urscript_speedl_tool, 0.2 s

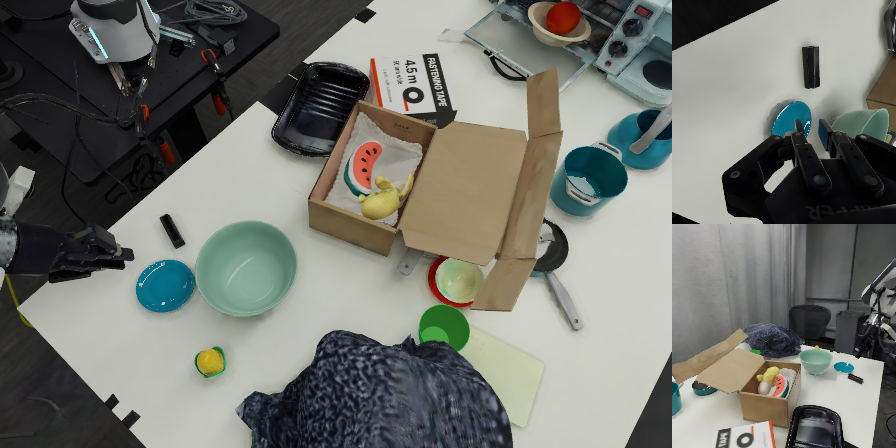R -352 705 291, 56 80 23, 73 -61 33, 25. Camera 790, 0 89 45, 100 0 0

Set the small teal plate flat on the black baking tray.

speedl(in_tool([-0.026, -0.063, -0.001, -0.12, 0.01, 0.07]), a=5)
rq_move(204)
